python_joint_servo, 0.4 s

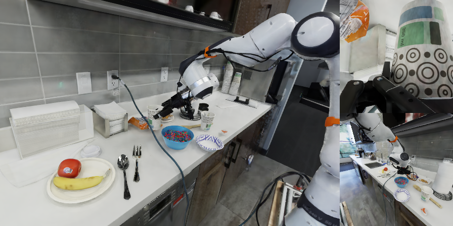R joints -22 21 19 -114 82 154 -116, 713 3 159, 62 46 -63, -59 81 1, 78. Camera 189 635 535, 52 -75 -40, -79 -60 11
arm.servo_j([-0.379, 0.366, 0.326, -1.998, 1.436, 2.682, -2.017])
arm.gripper.move(0.078)

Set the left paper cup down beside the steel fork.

arm.servo_j([-0.250, 0.206, 0.238, -2.041, 0.999, 2.759, -1.281])
